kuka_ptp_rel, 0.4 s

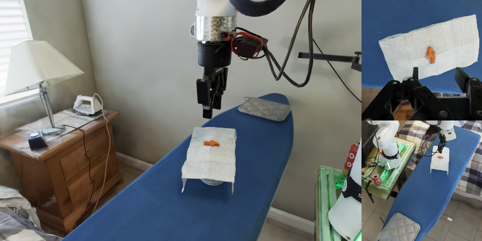R joints 3 -28 8 -146 2 118 9, 382 71 198, 0 0 -100, -1 100 0, 60. Camera 192 590 429, 43 -80 -43, -88 -47 -1

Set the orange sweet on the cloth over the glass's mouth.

PTP_REL {A1 -0.03, A2 0.64, A3 -0.06, A4 0.40, A5 0.13, A6 -0.09, A7 -0.05}
GRIP(59.8)
